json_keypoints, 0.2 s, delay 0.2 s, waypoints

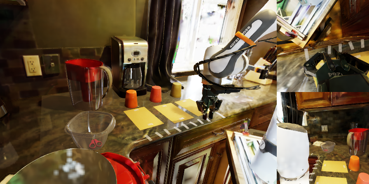R 227 -184 13, -9 13 -99, 80 60 0, 29. Camera 326 593 416, 31 -87 -37, -94 -35 4
{"arm": {"points": [238.3, -199.0, 132.0, 207.7, -198.5, 13.4, 246.9, -169.0, 13.5]}}

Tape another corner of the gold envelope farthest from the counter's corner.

{"arm": {"points": [238.6, -198.8, 157.0, 219.3, -189.9, 38.4, 235.3, -177.6, 38.5]}}
